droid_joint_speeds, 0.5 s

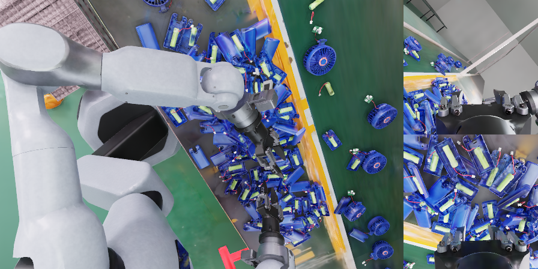R joints 55 35 -104 136 -44 18 -57, 368 -167 127, 37 8 -92, -34 94 -5, 43. L joints 41 -40 14 -102 -93 28 32, 418 -32 215, 19 -98 1, -55 -10 83, 59. Camera 320 470 753, -8 -48 -87, 89 -43 16

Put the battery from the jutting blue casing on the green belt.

[-0.01, -0.27, -0.33, 0.03, -0.88, 0.86, 0.74, 0.51, -0.10, -0.23, 0.06, 0.27, -0.63, 0.03, -0.07, 0.33]
